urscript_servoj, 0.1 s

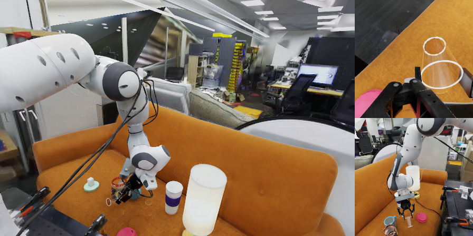R joints -14 68 5 -99 34 134 23, 456 33 132, -33 56 -76, 89 45 -6, 55. Camera -75 -454 820, 87 34 -34, 39 -92 7
servoj([-0.2380, 1.1936, 0.0909, -1.7281, 0.5941, 2.3341, 0.3991])
rq_move(95)

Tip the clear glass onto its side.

servoj([-0.3742, 1.3428, 0.1827, -1.6503, 0.6996, 2.2894, 0.3106])
rq_move(94)
